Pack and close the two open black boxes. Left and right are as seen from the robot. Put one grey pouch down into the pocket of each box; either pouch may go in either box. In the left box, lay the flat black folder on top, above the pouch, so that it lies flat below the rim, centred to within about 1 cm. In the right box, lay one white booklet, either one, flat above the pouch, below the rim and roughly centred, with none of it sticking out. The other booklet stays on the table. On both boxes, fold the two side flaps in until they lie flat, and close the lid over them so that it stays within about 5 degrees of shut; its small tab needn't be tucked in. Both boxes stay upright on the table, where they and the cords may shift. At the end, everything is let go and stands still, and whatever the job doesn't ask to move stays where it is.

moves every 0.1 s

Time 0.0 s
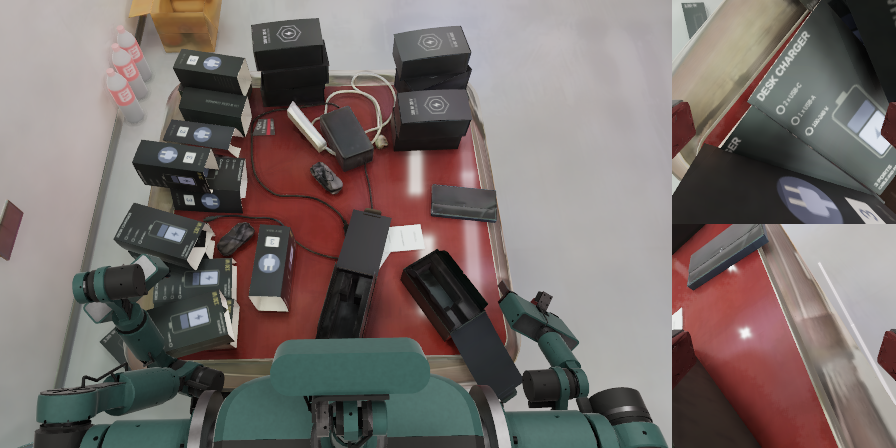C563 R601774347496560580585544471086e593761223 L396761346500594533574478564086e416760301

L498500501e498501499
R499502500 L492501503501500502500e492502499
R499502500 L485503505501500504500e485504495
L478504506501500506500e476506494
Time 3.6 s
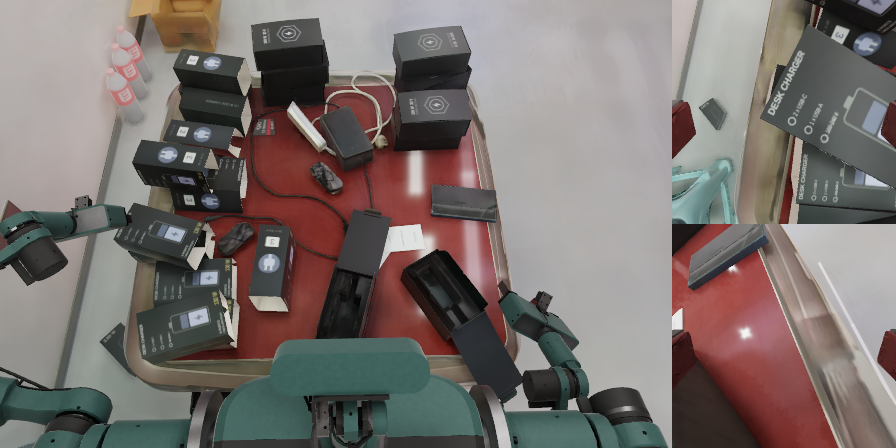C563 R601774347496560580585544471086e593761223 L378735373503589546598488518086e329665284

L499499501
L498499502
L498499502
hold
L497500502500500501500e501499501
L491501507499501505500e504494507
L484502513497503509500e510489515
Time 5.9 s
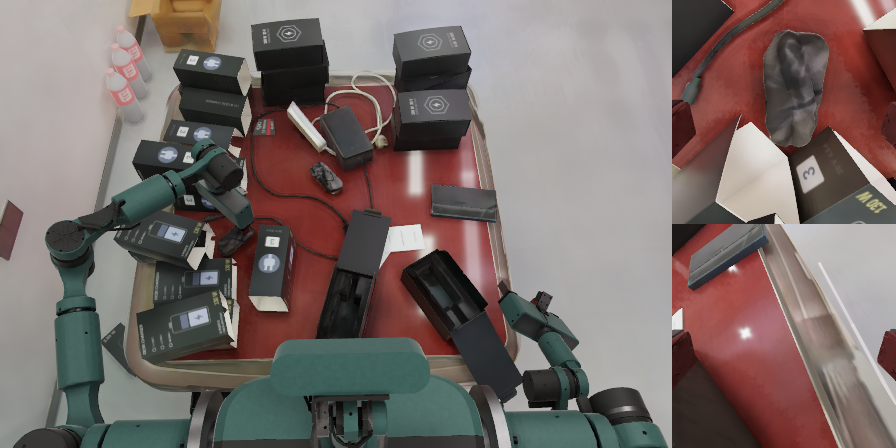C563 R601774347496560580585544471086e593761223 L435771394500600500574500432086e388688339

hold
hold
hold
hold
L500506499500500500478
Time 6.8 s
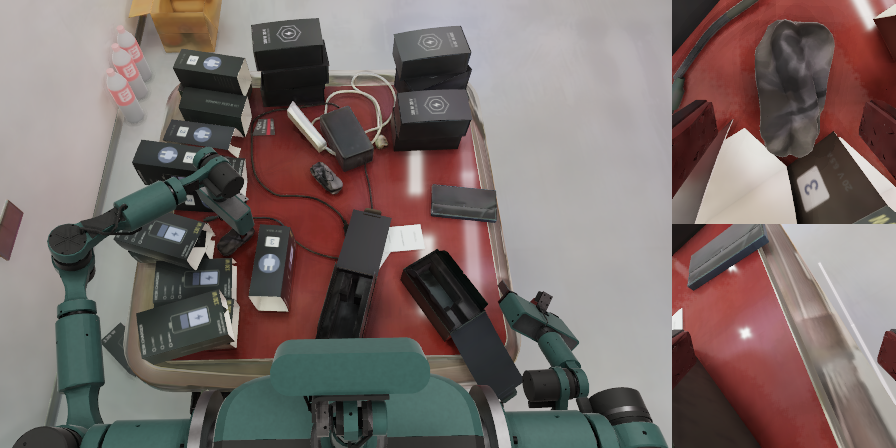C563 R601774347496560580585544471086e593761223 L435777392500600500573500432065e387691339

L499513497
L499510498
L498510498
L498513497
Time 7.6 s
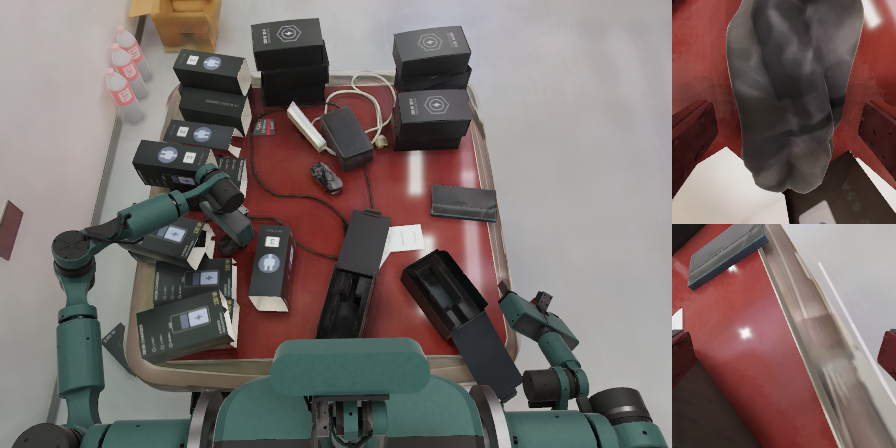C563 R601774347496560580585544471086e593761223 L433788390500600500572500431065e386697338

L499510498
L500504499
hold
L500500500500500500460
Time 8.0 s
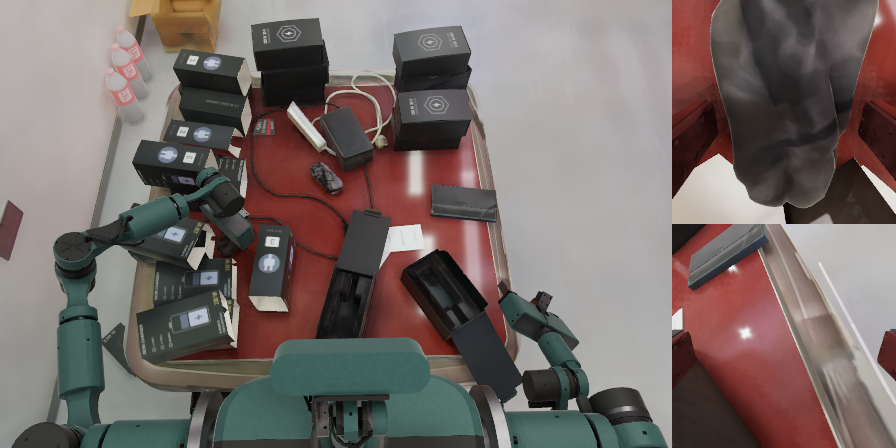C563 R601774347496560580585544471086e593761223 L433790390500600500572500431065e386698338

L500500501500500500460
L500500500500500500460
L500500500500500500462
L499500500500500500462
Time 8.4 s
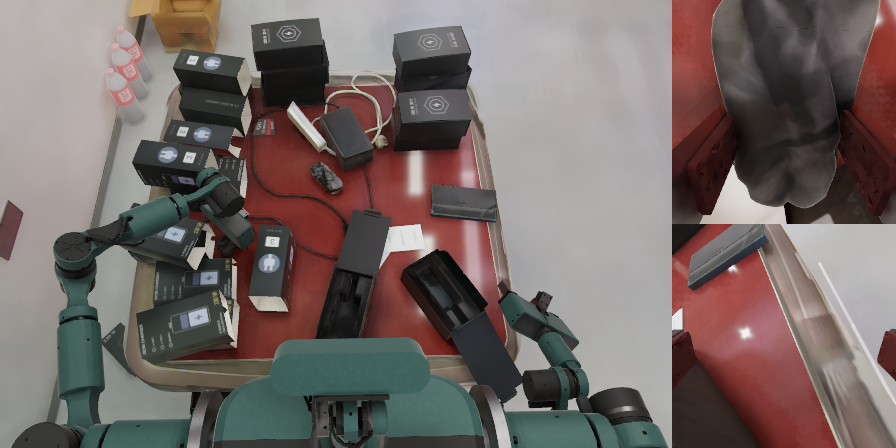C563 R601774347496560580585544471086e593761223 L433790390500600500572500431039e386698338

L500500500500501500462
hold
hold
L501494501
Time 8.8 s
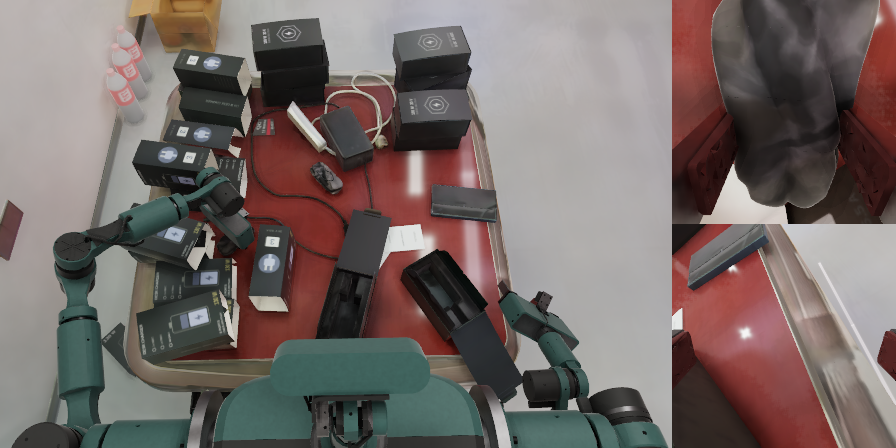C563 R601774347496560580585544471086e593761223 L433790390500600500572500431039e386697338

L501488502
L501486503
L502487503
L502487503
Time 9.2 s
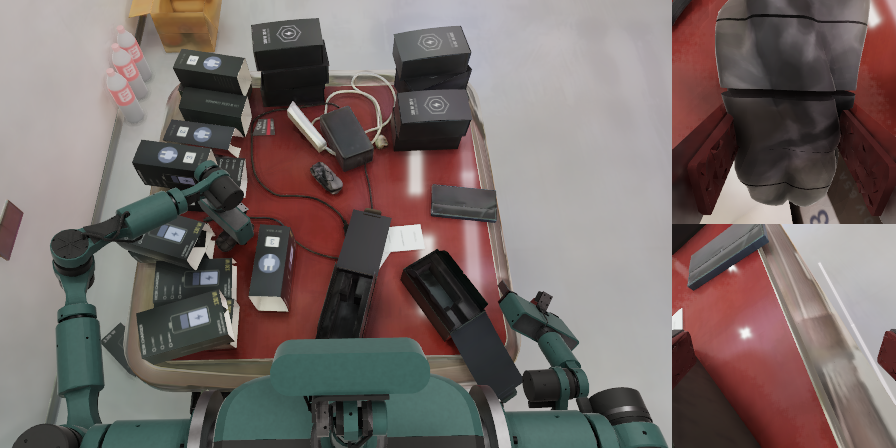C563 R601774347496560580585544471086e593761223 L433785391500600499572500431039e386695339

L502486503
L502488503
L501488503
L501487502
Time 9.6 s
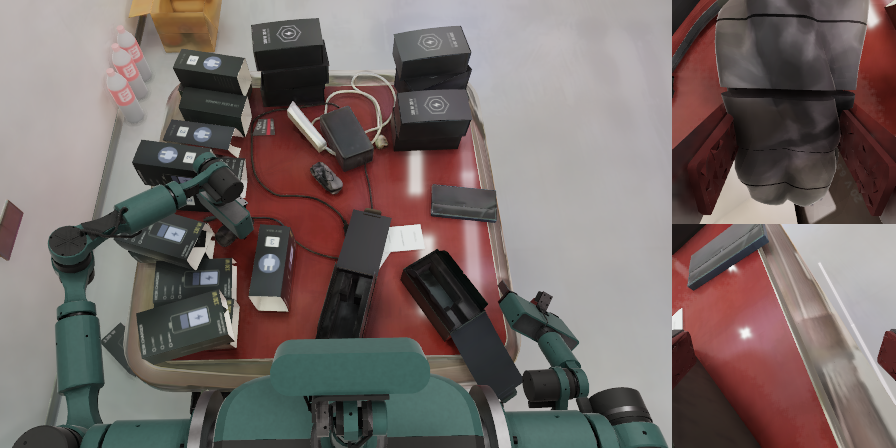C563 R601774347496560580585544471086e593761223 L434779392500600499572500431039e386692339

L502486503
L502486503
L502486503
L502486503
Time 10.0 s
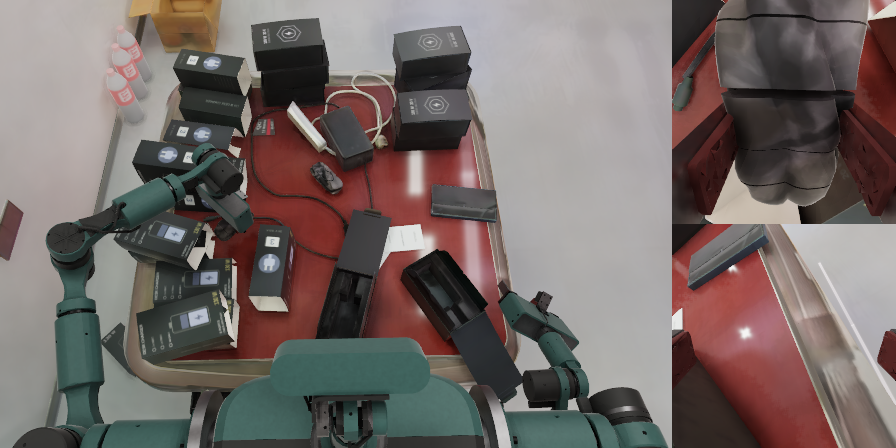C563 R601774347496560580585544471086e593761223 L435773393500600499572500431039e387689339

L502488502
L502488503
L501487503
L502486503
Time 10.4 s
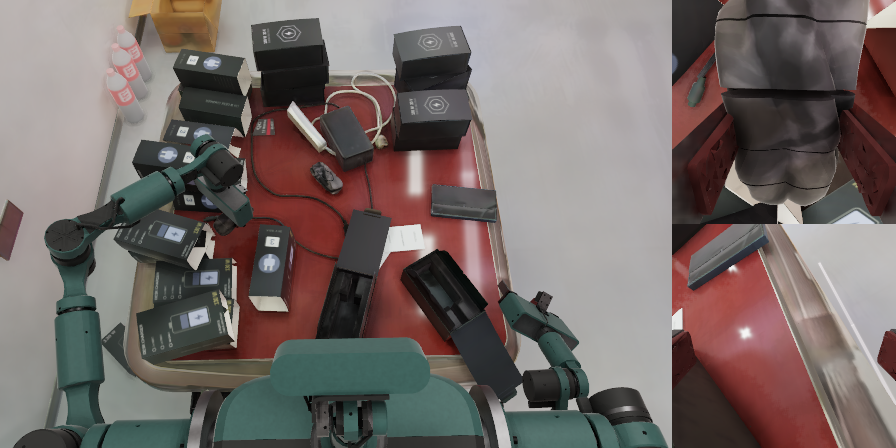C563 R601774347496560580585544471086e593761223 L435768394500600499572500431039e388687340

L502486503
L502486503
L502486503
L502488502
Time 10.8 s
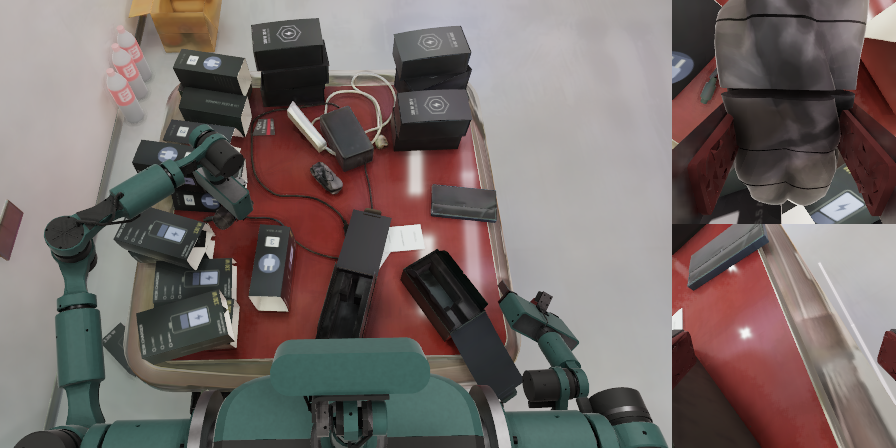C563 R601774347496560580585544471086e593761223 L436762395500600499572500431039e389684340

L501494501
hold
hold
hold
L506498499500499499490e502498500
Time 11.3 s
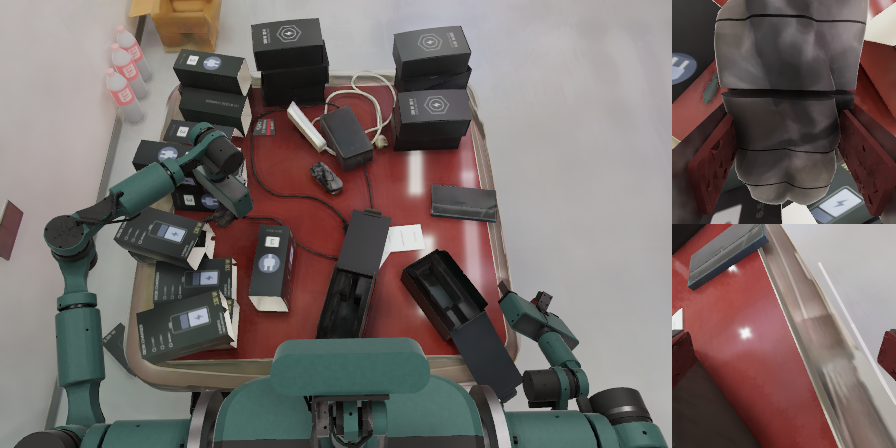C563 R601774347496560580585544471086e593761223 L437761395500600499572499431039e391683340

L525492494500499498490e510491501
L548486486500498496490e521483501
L566481477500497495490e530476500
L576479466499496496490e539470498
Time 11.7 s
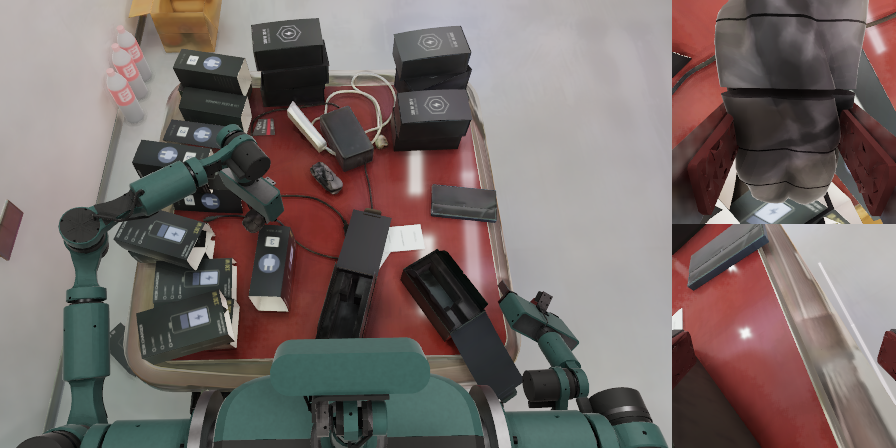C563 R601774347496560580585544471086e593761223 L459755388506600499576495435039e401675340

L579480455498495497490e545466493
L576485445497493498490e549464488
L569491437496491500490e551465483
L557498435496489503490e551468478
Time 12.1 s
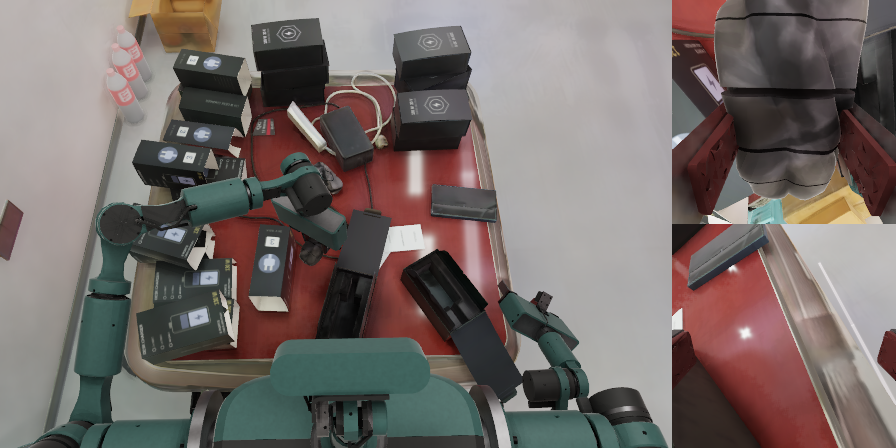C563 R601774347496560580585544471086e593761223 L491750363508600494584490446039e422661335

L542506438497487505490e549472474
L530511443498486506490e544477473
L519514452498486506490e539483473
L511515462499488506490e532488476
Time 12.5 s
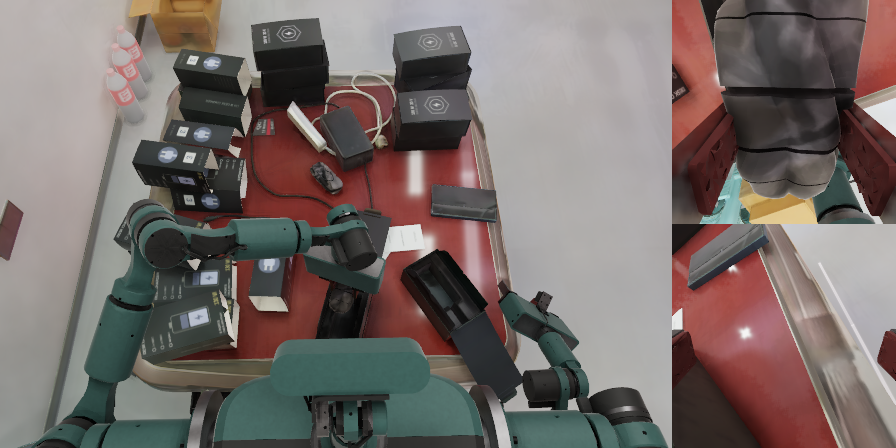C563 R601774347496560580585544471086e593761223 L503755340501600491594496466039e440652325

L505512474500491505490e524492481
L502507486500495503490e513496489
L500503495e505499496
hold
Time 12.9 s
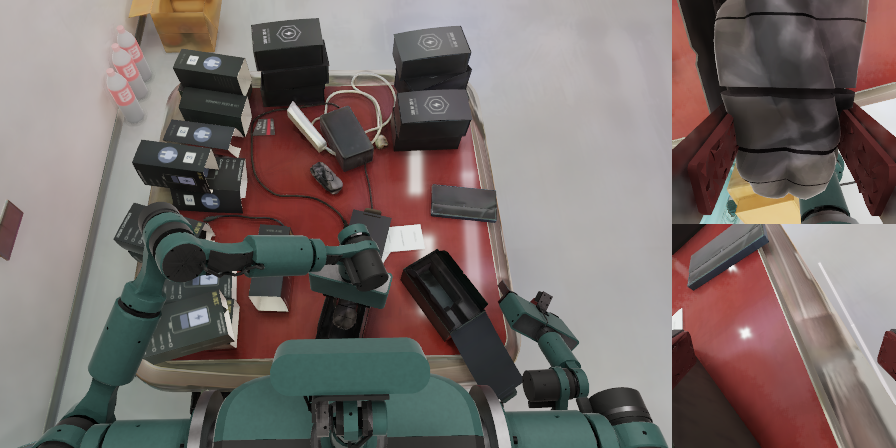C563 R601774347496560580585544471086e593761223 L504757335498600491596500472039e446650320

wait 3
L499506500
L499512500
L499514499
L498514499e495513510
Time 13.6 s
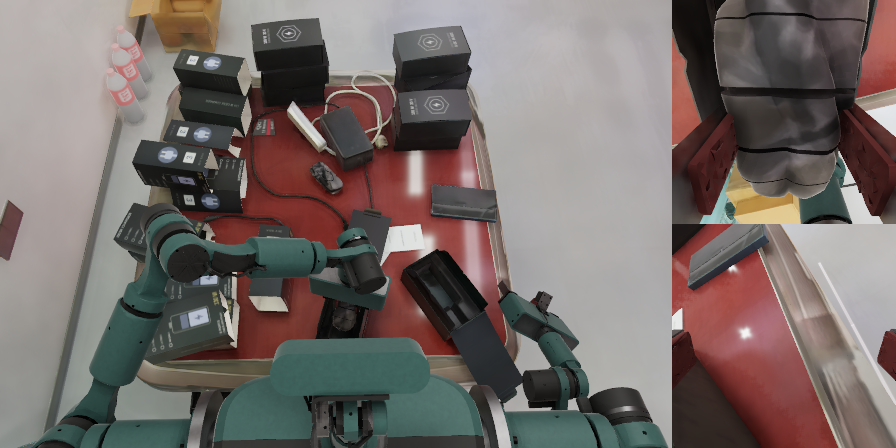C563 R601774347496560580585544471086e593761223 L503761335498600491596499472039e446652321

L498514499e494514511
L499514498
L499514499
L498513499
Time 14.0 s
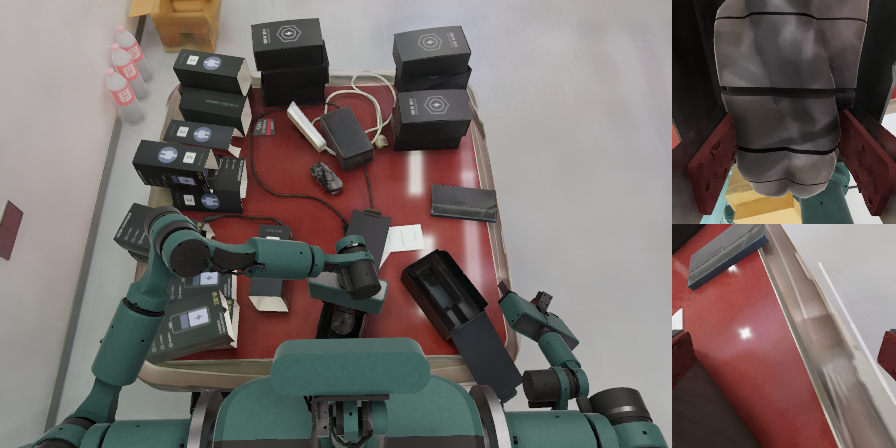C563 R601774347496560580585544471086e593761223 L503767335498600491596499472039e445656324

L499513499
L500514500
L500514499
L500514499
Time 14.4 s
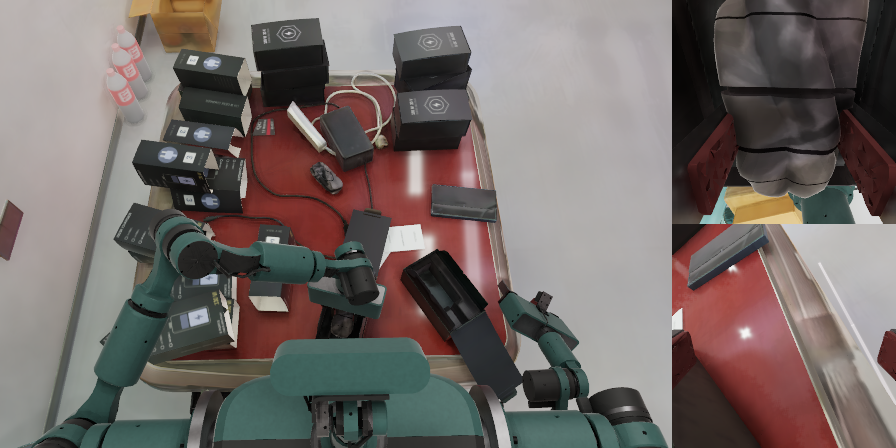C563 R601774347496560580585544471086e593761223 L502774334498600491596499472039e447660324

L500514500
L500514500
L500514499
L500513499
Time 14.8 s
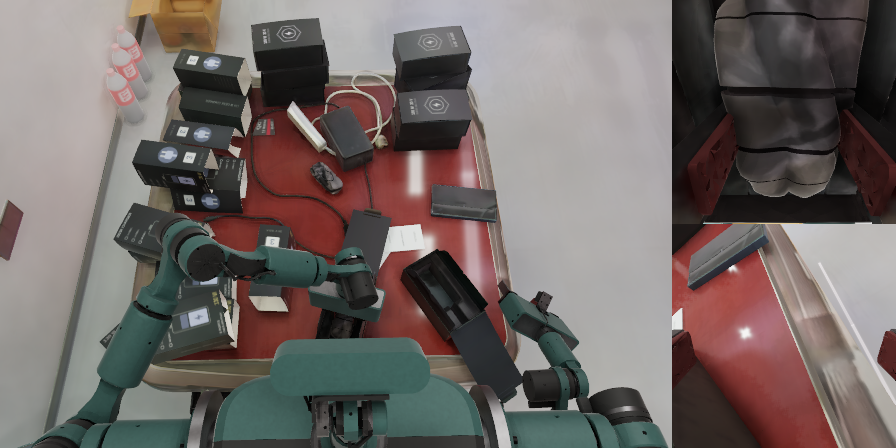C563 R601774347496560580585544471086e593761223 L502780334498600491596500472039e448663325

L500507500500500500519
L500502500500500500519
L500500500500500500513
hold
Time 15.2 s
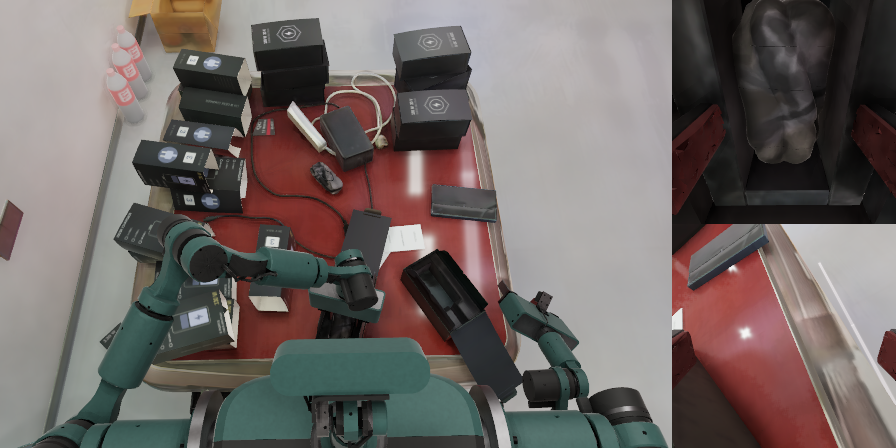C563 R601774347496560580585544471086e593761223 L502781334498600491596500472057e449664325

hold
hold
L500494500
L500488500
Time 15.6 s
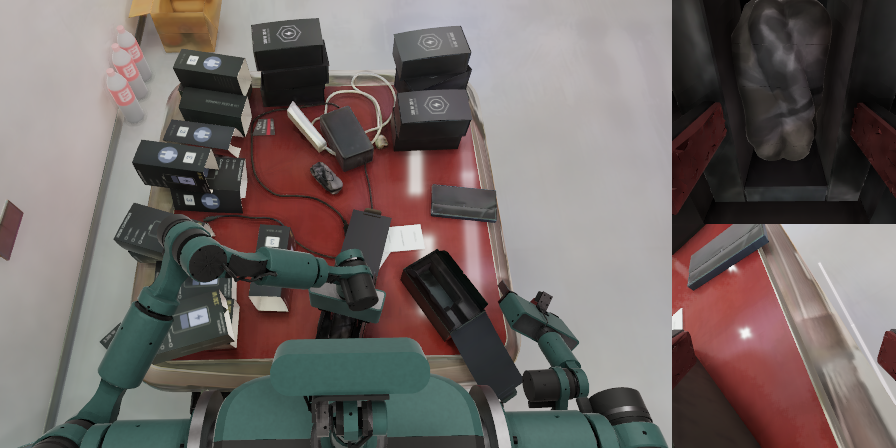C563 R601774347496560580585544471086e593761223 L503780334498600491596499472057e449664325

L500486500
L500486500
L500486500
L500490500
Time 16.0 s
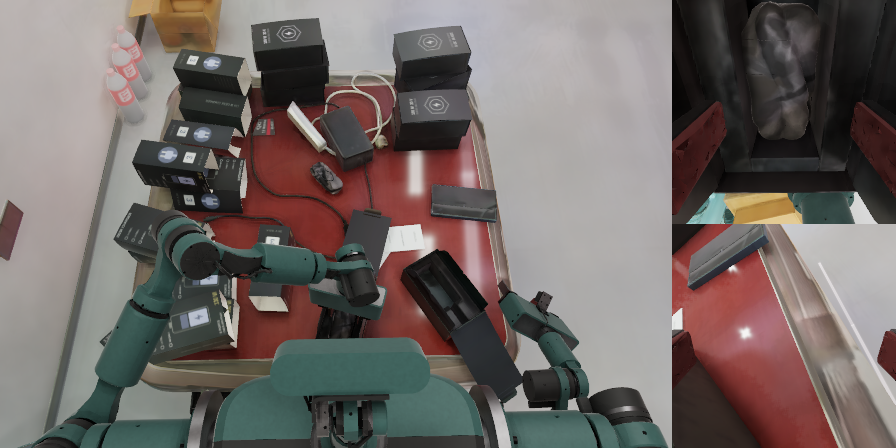C563 R601774347496560580585544471086e593761223 L503774334498600491596499472057e447660324

L500496501500500500529
L500499501500500500529
L499499500500500500514
hold
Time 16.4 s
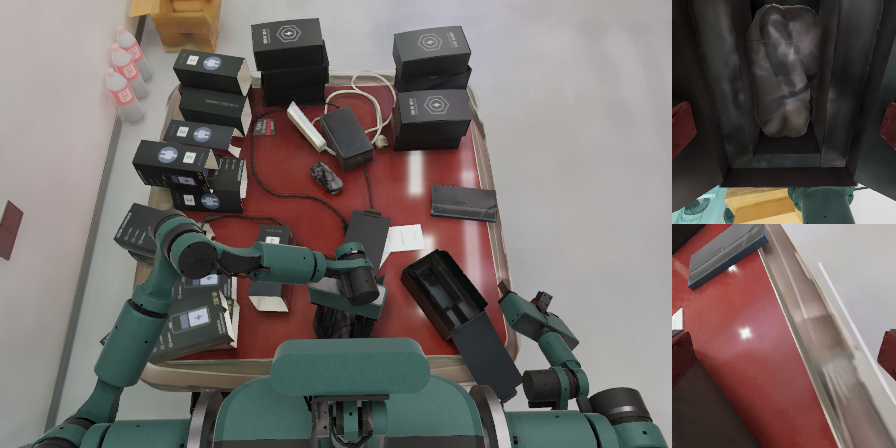C563 R601774347496560580585544471086e593761223 L502773334498600491596500472086e447659324

hold
hold
L500494500
L500488500
L500486500
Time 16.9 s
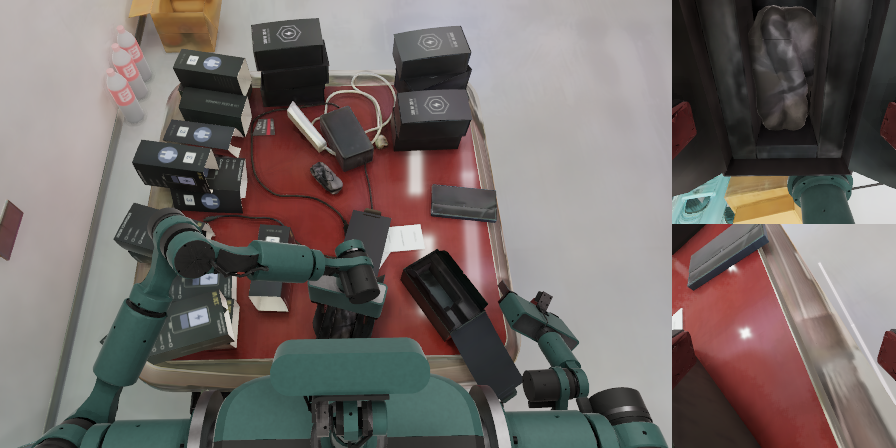C563 R601774347496560580585544471086e593761223 L503770334498600491596499472086e446658324

L500486500
L500486500
L500487501
L500487502
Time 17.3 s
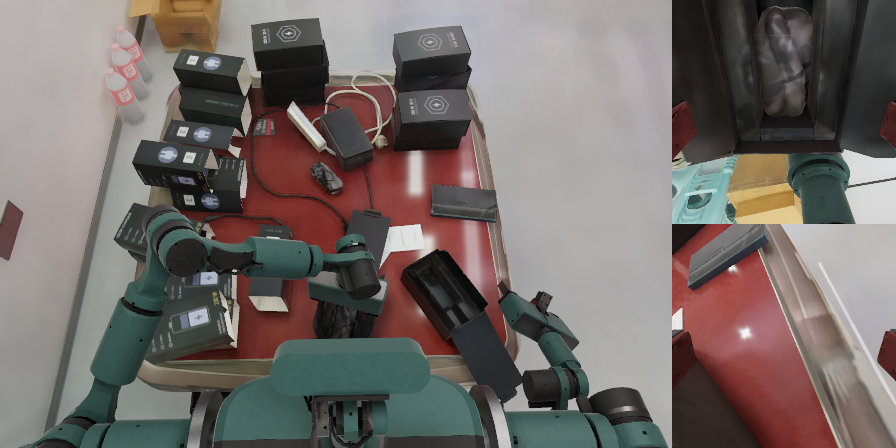C563 R601774347496560580585544471086e593761223 L502765334498600491596500472086e445655323

L499487503502501499500e492494502
L499487504
L500487504502500499500
L500486504
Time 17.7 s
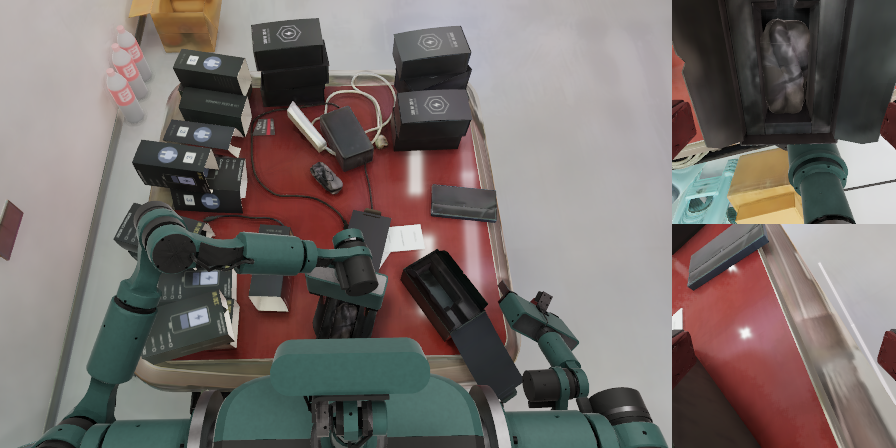C563 R601774347496560580585544471086e593761223 L502759335499600493596499471086e442652323

L499487504501501499500
L500494502
hold
hold
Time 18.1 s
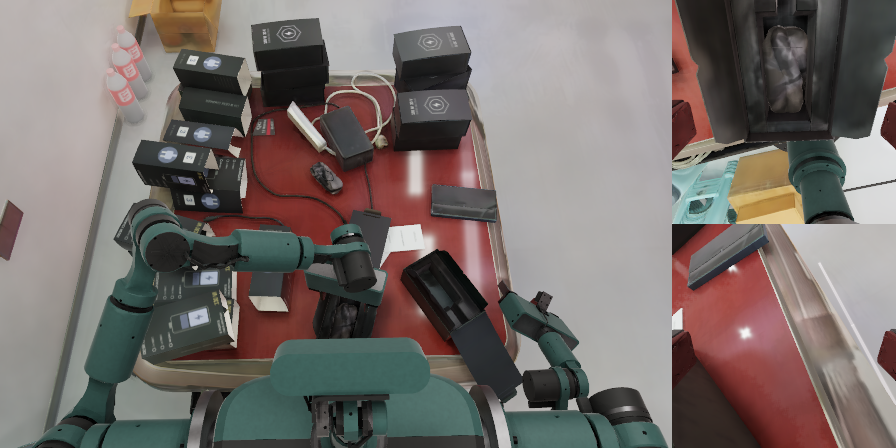C563 R601774347496560580585544471086e593761223 L502756336500600494596498471086e440651324

hold
L504500507501500498500e499501501
L516501527504502492500e495508507
L528503553509503485500e490518515
L532504577513503481500e486527521
